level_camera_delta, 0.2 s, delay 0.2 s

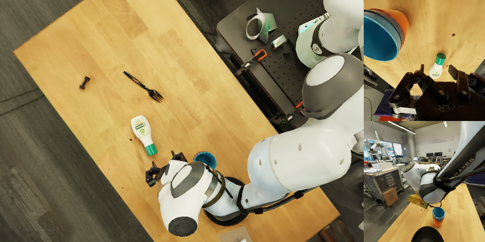R -46 1061 -82, -17 90 39, -87 5 -48, 65. Camera 1166, 1 100 4, 100 -1 0

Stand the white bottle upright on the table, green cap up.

R467517514512503512499
